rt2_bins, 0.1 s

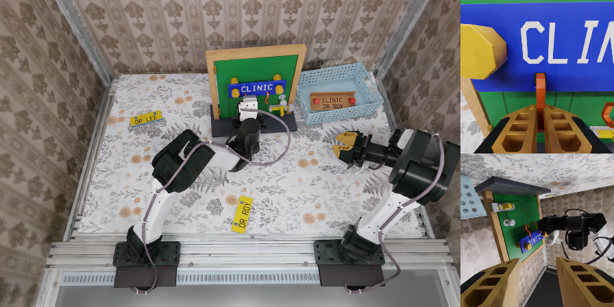R 309 -295 144, 45 88 -18, -88 47 12, 38. L 469 -5 158, 100 6 -1, 7 -100 2, 6. Camera -181 22 950, 49 3 -87, 0 -100 -3

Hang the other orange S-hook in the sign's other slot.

0 128 128 128 128 128 128 149 128 128 128 128 128 128 255
